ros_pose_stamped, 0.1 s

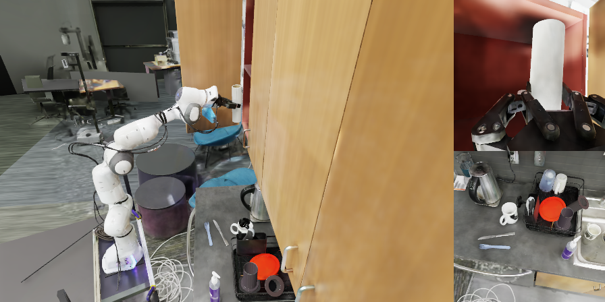R 710 76 704, 95 4 -32, -4 100 0, 51. Camera 81 -1112 1205, 37 77 -51, 90 -43 0
pose: {position: {x: 0.7104, y: 0.0755, z: 0.7042}, orientation: {x: -0.017, y: 0.813, z: 0.012, w: 0.581}}
gripper: {position: 0.0510}

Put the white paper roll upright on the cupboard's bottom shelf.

pose: {position: {x: 0.7815, y: 0.0754, z: 0.6838}, orientation: {x: -0.031, y: 0.828, z: 0.014, w: 0.559}}
gripper: {position: 0.0115}
